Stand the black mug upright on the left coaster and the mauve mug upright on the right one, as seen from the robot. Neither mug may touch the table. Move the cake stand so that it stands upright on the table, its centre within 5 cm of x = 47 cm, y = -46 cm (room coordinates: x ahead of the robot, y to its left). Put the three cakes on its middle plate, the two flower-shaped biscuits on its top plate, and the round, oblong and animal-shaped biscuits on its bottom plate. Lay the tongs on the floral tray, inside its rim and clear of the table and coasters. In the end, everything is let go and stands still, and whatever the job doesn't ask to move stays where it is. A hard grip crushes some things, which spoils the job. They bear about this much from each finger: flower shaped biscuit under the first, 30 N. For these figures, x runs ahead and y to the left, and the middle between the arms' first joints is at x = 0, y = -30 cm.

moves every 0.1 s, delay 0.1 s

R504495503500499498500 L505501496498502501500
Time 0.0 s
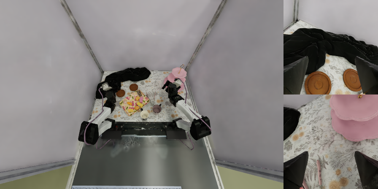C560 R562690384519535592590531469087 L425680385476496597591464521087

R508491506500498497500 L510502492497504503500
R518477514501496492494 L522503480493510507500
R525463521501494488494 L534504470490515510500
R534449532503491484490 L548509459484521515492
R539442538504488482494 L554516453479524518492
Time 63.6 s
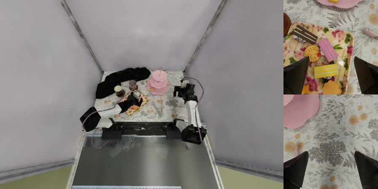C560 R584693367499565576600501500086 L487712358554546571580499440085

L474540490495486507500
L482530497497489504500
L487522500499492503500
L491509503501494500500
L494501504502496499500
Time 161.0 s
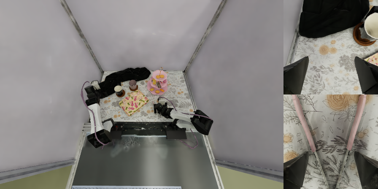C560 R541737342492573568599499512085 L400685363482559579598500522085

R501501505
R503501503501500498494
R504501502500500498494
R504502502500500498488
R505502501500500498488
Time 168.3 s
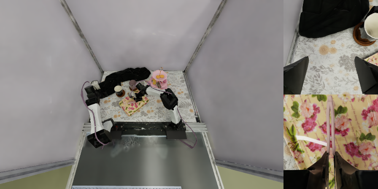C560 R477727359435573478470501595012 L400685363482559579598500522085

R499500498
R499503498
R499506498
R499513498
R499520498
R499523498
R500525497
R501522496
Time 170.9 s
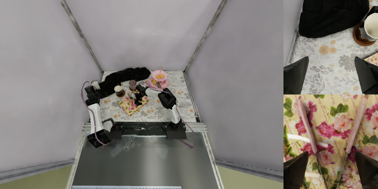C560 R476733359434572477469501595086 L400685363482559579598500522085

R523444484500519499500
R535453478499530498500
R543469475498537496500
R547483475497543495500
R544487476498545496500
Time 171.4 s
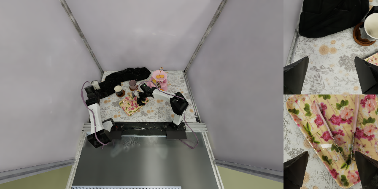C560 R487715352431572493492502600086 L400685363482559579598500522085

R542485478500547497500
R542483480500548497500
R544483481500549497500
R547486481500550497500
R553492478498551495500
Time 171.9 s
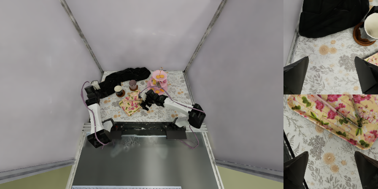C560 R501705341436573525538502592086 L400685363482559579598500522085

R558495477497551494500
R560496479497552493500
R563498479497553493500
R561498481498550492500
R558494484500548493500
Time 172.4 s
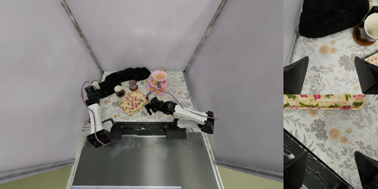C560 R517700328457577547577505563086 L400685363482559579598500522085

R546490493503540495500
R537489498505532497500
R528493504506523498500
R519495507507516499500
R512495508507510499500
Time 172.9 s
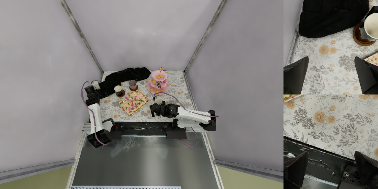C560 R528698322479581555594502533086 L400685363482559579598500522085

R508494508507507499500
R506494508507505499500
R505494508507504500500
R504494509507504500500
R504495509507504500500
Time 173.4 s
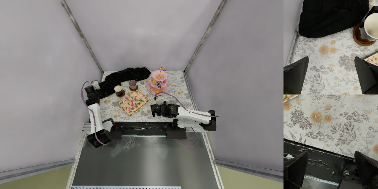C560 R530698322482581556596501529086 L400685363482559579598500522085

R504495508507504500500
R504495508507504499500
R504495509507504499500
R504495509507504499500
R504495509507504500500
R504494508507504500500
R504495508507504500500
R504495509507504499500
R504495509507503499500
R504495509507503499500
R504495509507503499500
R504495509507503499500
R504495509507503499500
R504495508507503499500
R503496506506503500500
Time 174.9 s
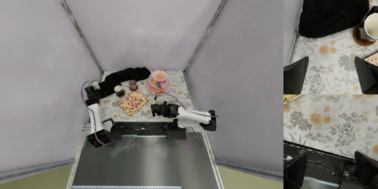C560 R530698323483580558596501528086 L400685363482559579598500522085

R502497504504502500500
R502498503503502500500
R502499502
R502499502
R502499502
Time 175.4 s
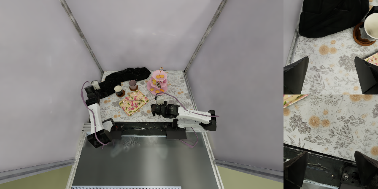C560 R530697324484578561596500527086 L400685363482559579598500522085

R502499502
R502499502
R502499502
R502499502
R502499502
R502500501
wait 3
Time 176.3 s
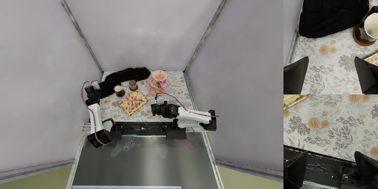C560 R531697325484577562597499526086 L400685363482559579598500522085

hold
hold
hold
hold
hold
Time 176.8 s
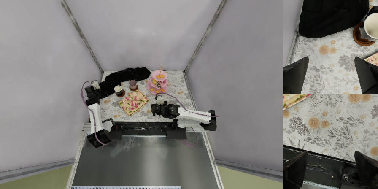C560 R531697324484577562597499526086 L400685363482559579598500522085

done
